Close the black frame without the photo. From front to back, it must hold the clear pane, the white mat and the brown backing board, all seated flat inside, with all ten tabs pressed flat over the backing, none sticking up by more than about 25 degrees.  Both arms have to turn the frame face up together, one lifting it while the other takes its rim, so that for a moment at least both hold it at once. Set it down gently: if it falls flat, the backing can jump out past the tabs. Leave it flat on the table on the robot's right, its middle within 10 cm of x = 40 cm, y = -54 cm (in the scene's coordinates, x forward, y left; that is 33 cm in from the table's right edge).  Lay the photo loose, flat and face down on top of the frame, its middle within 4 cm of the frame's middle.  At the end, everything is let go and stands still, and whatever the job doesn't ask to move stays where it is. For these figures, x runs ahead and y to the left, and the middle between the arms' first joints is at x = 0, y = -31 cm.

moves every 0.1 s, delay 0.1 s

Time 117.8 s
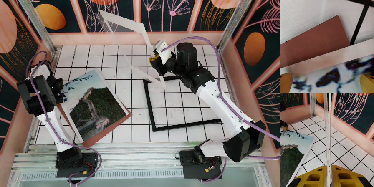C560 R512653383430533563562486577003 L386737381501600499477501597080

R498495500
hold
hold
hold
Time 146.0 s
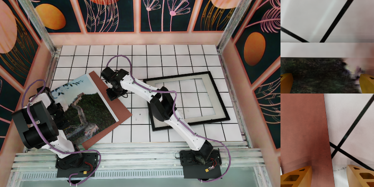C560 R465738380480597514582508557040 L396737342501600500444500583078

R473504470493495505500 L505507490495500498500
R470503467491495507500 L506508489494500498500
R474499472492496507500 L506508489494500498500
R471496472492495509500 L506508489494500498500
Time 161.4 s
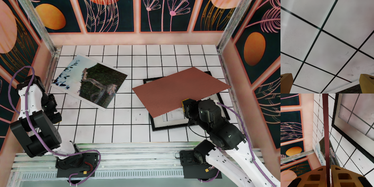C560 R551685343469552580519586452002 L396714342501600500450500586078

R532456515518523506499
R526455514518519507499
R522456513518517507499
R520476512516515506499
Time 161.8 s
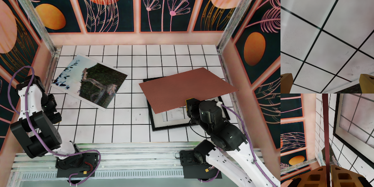C560 R555682344475549584515587453002 L396714342501600500449500586078

R518498511512514504499
R514506510509512503499
R511522510505510500499
R509526510504509499499
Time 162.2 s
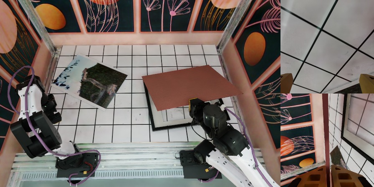C560 R557683344478544587509590457002 L396714342501600500449500586078

R509525510504508500499
R508512510506508500499
R507507511506508501499
R506505511507507501499
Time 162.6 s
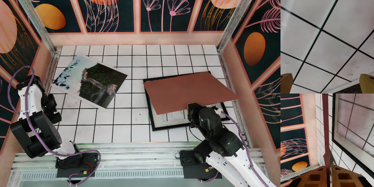C560 R558692344479547586509588454002 L396714342501600500449500586078

R507507511507508501499
R507507510506507500499
R508505510506507500499
R507504510506507500499
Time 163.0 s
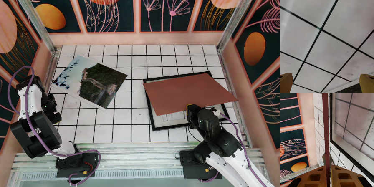C560 R558696344479547586509588454002 L396714342501600500449500586078

R506504510506507500499
R506505510506507500499
R507503510506507500499
R507500510507507500499
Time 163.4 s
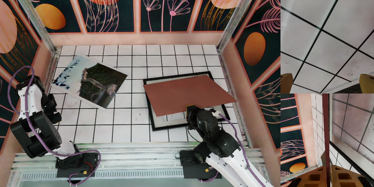C560 R558699343480548585509588453002 L396714342501600500449500586078

R507497510507507500499
R507496510507507500499
R507496510507507500499
R507496510507507500499
R507496510507507500499
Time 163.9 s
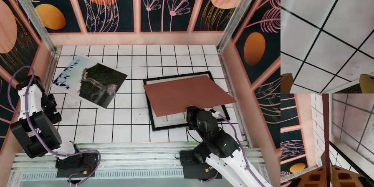C560 R558699344480547586508588454002 L396714342501600500449500586078

R507495509506506500499
R506493508506506500499
R504492506505504500499
R504494504503503500499
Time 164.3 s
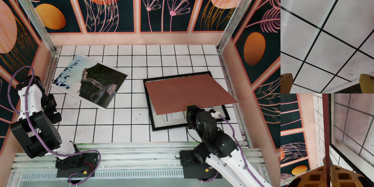C560 R559698346484543589506590457002 L396714342501600500449500586078

R502498502
hold
R499502499
R500503499
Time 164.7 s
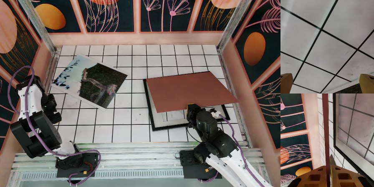C560 R560697346484542590505591459002 L396714342501600500449500586078

R500502499
R500502499
R500502499
R500502499
R499502499
R499502499
R499502499
R499502499
R499502499
R500502499
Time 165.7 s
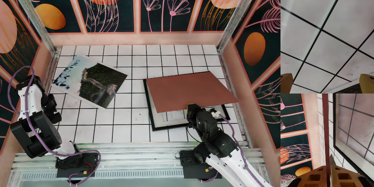C560 R559697346484542590506591459002 L396714342501600500449500586078

R500502499
hold
hold
hold
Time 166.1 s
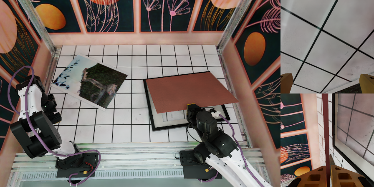C560 R559698346484542589506591458002 L396714342501600500449500586078

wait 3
R501510505500501497499
R503520509499502494499
R503525509499502493499
R502521508501501494499
